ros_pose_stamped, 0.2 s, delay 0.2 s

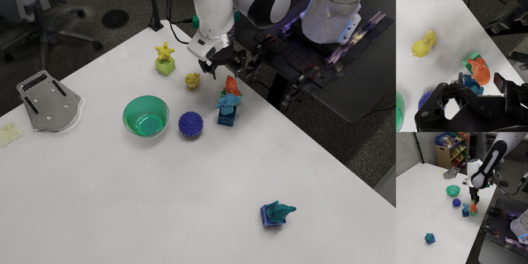R 375 -103 145, -16 10 -98, -69 70 18, 64. Camera 805 234 826, -30 -33 -90, -73 69 -1
pose: {position: {x: 0.3749, y: -0.1026, z: 0.1449}, orientation: {x: 0.377, y: -0.921, z: -0.078, w: 0.053}}
gripper: {position: 0.0637}

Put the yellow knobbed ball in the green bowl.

pose: {position: {x: 0.3798, y: -0.1386, z: 0.1638}, orientation: {x: 0.190, y: -0.979, z: -0.066, w: 0.041}}
gripper: {position: 0.0871}
